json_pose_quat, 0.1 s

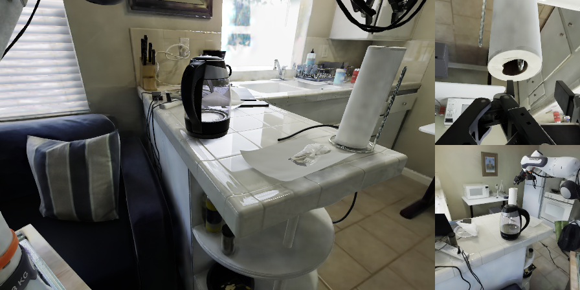R 758 -352 339, 63 -15 -76, 28 96 4, 50. Camera 39 -373 279, 75 51 -42, 58 -82 2
{"arm": {"position": [0.758, -0.352, 0.339], "rotation": [0.343, 0.137, 0.929, -0.031], "gripper": 0.050}}

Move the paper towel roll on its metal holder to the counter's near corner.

{"arm": {"position": [0.755, -0.350, 0.343], "rotation": [0.340, 0.146, 0.929, -0.029]}}
